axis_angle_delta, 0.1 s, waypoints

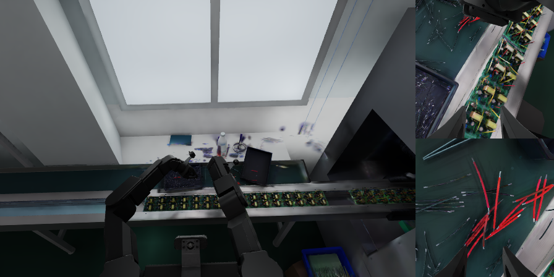R 622 -168 41, 13 -18 -98, -89 -46 -3, 33. L 561 14 158, -2 -68 -74, -79 -44 43, 32. Camera -109 -54 1141, 70 -1 -72, -3 -100 -2

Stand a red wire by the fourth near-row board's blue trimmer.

right position: 0.1 0.0 -0.2; rotation: -0.25 -0.84 0.48 0.8; gripper: 1.6
left position: 0.0 -0.1 0.1; rotation: 0.27 -0.86 -0.44 0.2; gripper: 3.3
